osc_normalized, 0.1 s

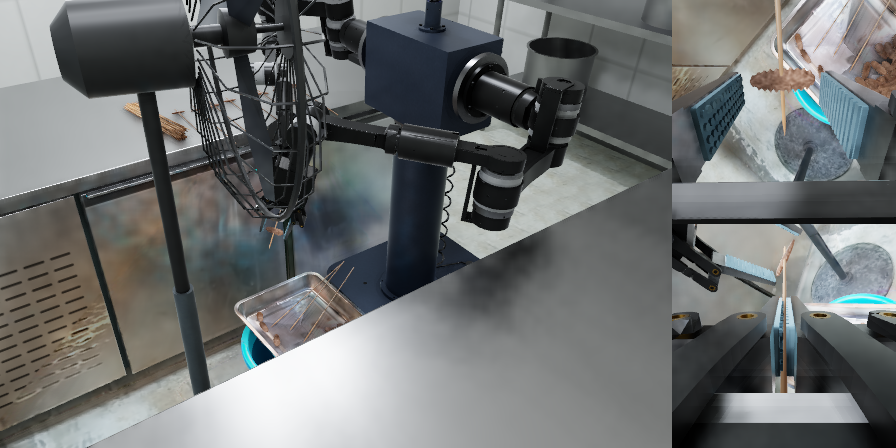R 417 -30 741, 40 68 -61, 31 -73 -61, 1. L 495 47 706, 14 -33 -93, -73 60 -32, 53. Camera 1024 1099 1522, -46 -69 -56, -83 56 0

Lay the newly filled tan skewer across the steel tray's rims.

[0.000, 0.000, 0.000, 0.000, 0.000, 0.000, 1.00, -0.020, -0.012, 0.006, -0.036, 0.015, -0.013, -0.29]
